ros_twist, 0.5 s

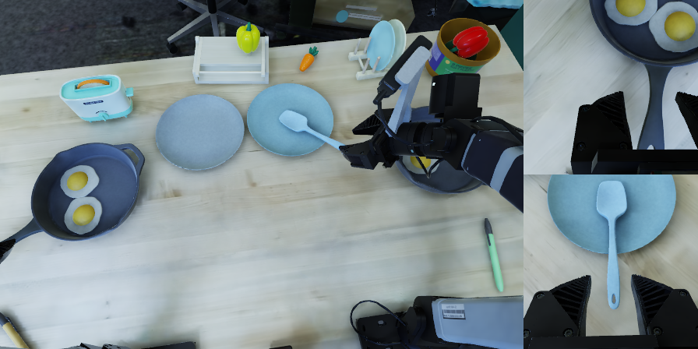R 373 -201 84, 51 52 -68, 70 -71 -2, 46. L 266 486 85, 51 -43 -74, -72 -68 -10, 60. Camera 58 25 655, 41 -5 -91, -13 -99 0

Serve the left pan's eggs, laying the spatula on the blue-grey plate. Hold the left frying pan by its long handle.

right_twist: {linear: {x: -0.001, y: 0.001, z: 0.000}, angular: {x: 0.00, y: 0.00, z: 0.00}}
right_gripper: {position: 0.046}
left_twist: {linear: {x: 0.000, y: 0.016, z: -0.005}, angular: {x: 0.03, y: 0.05, z: -0.05}}
left_gripper: {position: 0.059}
